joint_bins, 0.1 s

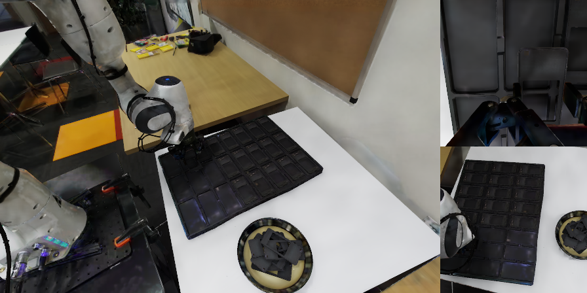R joints 10 28 -1 -143 4 171 100, 444 67 69, -1 1 -100, 100 -10 -1, 51. Camera 304 -496 696, 31 63 -71, 85 -52 -10

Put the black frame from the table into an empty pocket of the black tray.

131 128 130 129 118 128 143 103
